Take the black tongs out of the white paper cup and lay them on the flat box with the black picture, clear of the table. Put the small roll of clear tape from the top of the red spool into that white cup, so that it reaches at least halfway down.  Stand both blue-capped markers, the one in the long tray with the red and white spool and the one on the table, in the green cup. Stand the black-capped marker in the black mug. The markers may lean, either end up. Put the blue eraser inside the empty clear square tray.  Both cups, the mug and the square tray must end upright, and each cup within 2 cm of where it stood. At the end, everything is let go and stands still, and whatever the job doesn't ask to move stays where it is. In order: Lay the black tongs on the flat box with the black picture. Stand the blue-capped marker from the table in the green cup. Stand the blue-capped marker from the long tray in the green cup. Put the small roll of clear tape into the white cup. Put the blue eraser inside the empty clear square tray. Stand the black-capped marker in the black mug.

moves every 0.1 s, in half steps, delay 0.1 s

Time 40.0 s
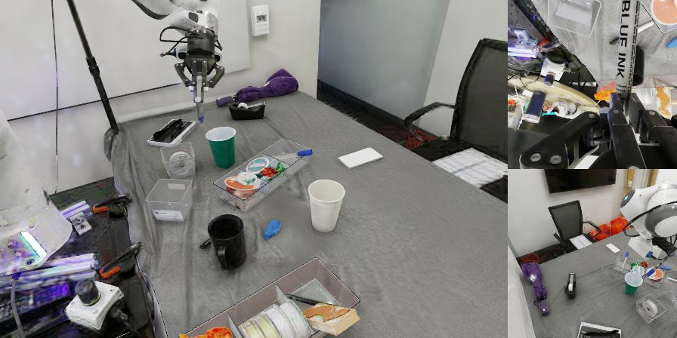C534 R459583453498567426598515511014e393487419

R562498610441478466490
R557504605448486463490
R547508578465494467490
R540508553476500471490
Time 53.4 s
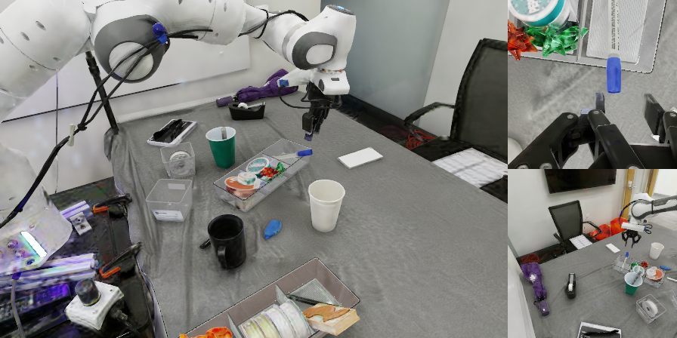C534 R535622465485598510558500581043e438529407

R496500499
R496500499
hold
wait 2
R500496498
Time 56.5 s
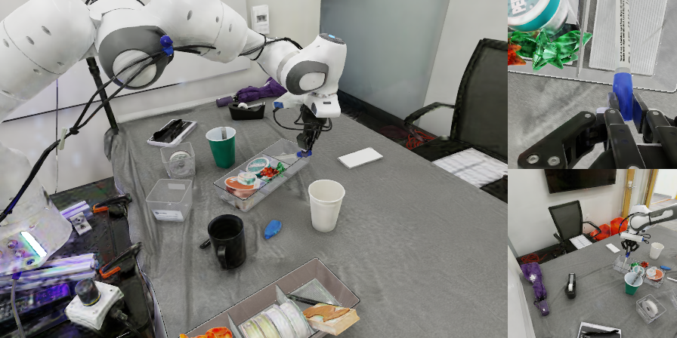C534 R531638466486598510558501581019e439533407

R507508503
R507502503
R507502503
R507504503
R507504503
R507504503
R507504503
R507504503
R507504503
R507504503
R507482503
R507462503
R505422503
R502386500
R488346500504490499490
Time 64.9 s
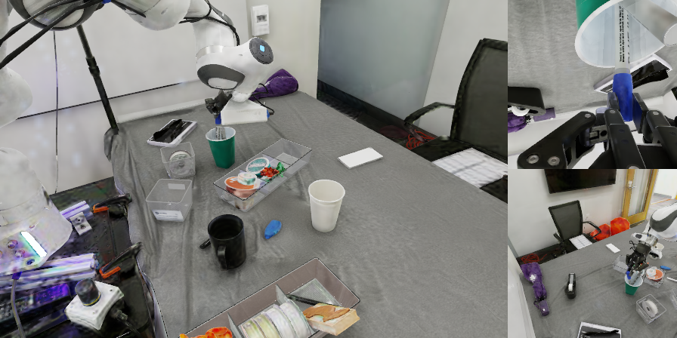C534 R462615494458571557411480459019e425501384

R504530499
R501524496
R501520496
R501518496
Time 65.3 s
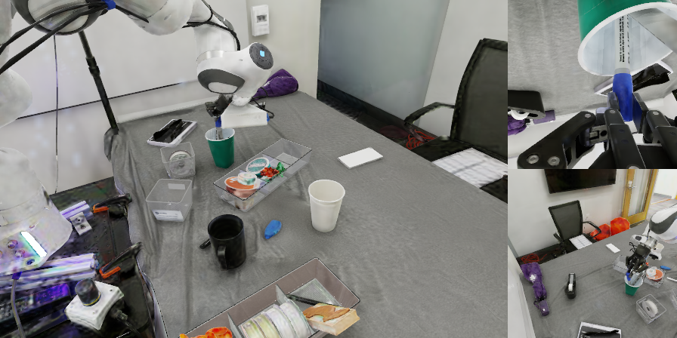C534 R462617494458570557411480459019e426502384

R503516495
R505516495
R506514497
R506514497
R504514497
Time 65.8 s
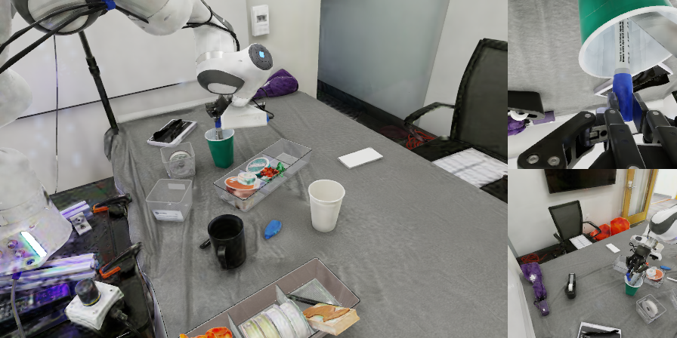C534 R462618494458571557411481458019e426502384

R502510500
R502506500
R500502502
hold
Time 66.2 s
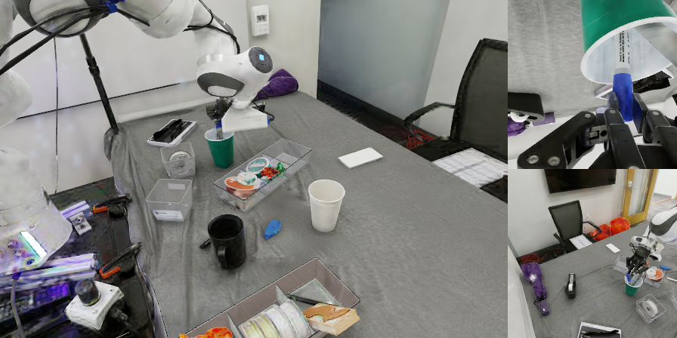C534 R462619493459571557411482458019e426502384

hold
R500498502500502502516
R502498502500502502516
R502498502500502502516
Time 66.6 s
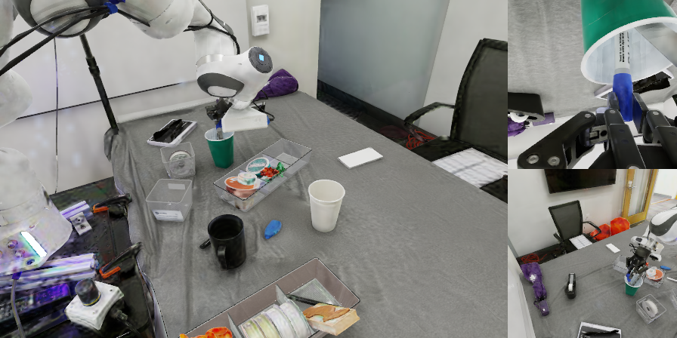C534 R462619493459571557411482458026e426502384

R502498502500502502509
hold
hold
hold
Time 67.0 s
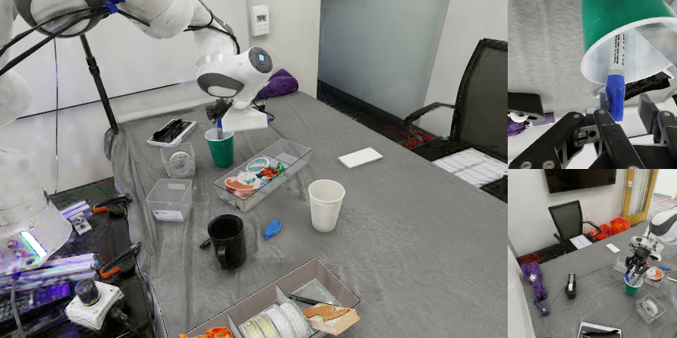C534 R462619493459571557411482458034e426502384

hold
hold
hold
hold
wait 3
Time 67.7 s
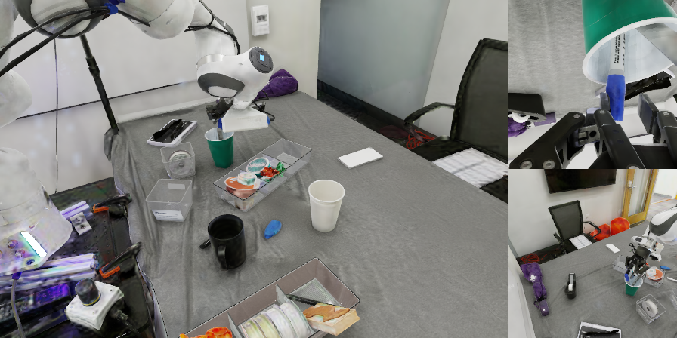C534 R463619494459571558411482459034e426502384

hold
R505484491
R510470482
R520448467
R523428450
R523428436498500498500
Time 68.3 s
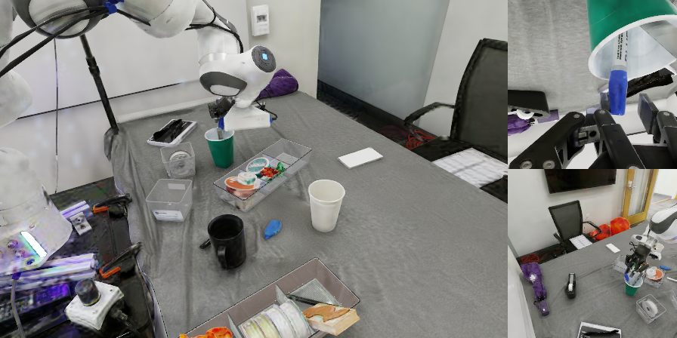C534 R466615492459570559411481459034e425501383

R522434428
R523452408494502499535
R527468391494502499535
R539478363494502499533
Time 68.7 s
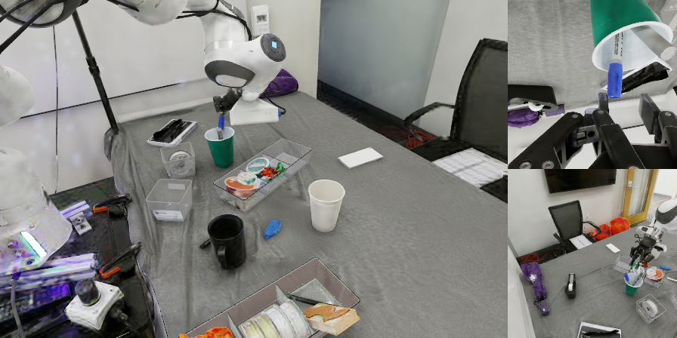C534 R473608480461570559409481463050e421497377

R548486342494502499523
R554502327493502497514
R558514322493500497505
R551544333493498495500
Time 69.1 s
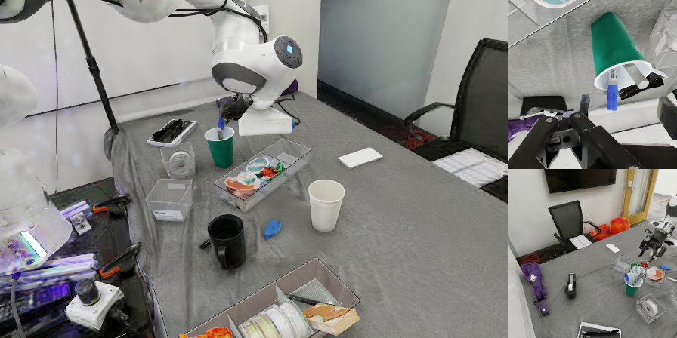C534 R484609456464572560407480468069e419497371

R547570346493496497500
R534592382496496499500
R524604412498494500500
R514596443500494500500
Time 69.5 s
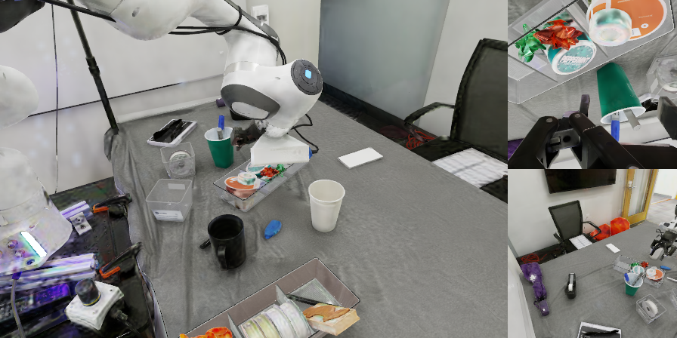C534 R489619438466574558406480471069e421500366

R513584464502494498500
R511554480501494496500
R509530491499492494500
R507514495497492494500e507504509
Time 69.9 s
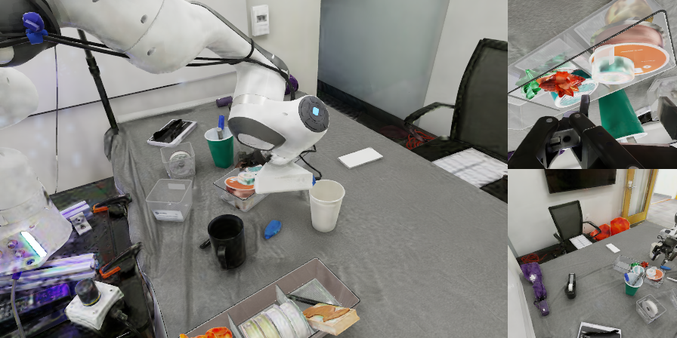C534 R490628435465572560407478471069e425506362

R505508495497492492500
R503506493497492494500
R501504492497492494500
R499504490497494496500
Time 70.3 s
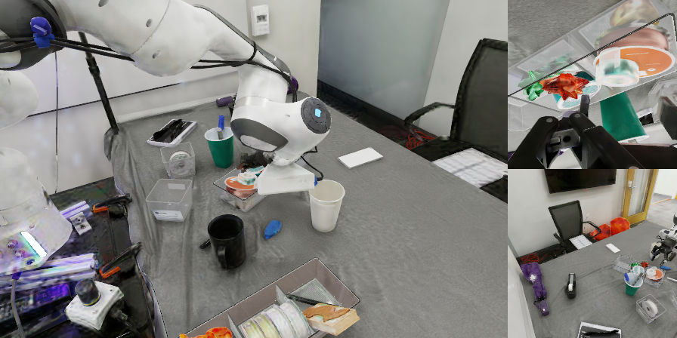C534 R491629435465572559407480469069e426507363

R499502490
R497500494
R497498496
R498498498
